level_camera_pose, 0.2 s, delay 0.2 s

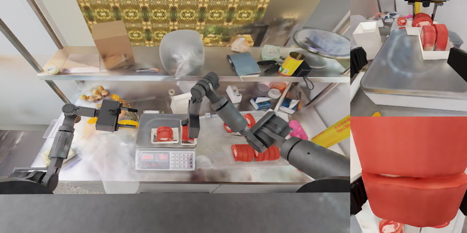R 86 711 411, 0 100 1, 3 -1 100, 71. L -216 657 459, 95 31 5, 5 0 -100, 96. Base. Camera 851, 0 81 58, 100 0 0
R522678353500600501503499600071 L446664365595531505505500400096 B500500500

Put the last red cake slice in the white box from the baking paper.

R522679353500600500503500600095
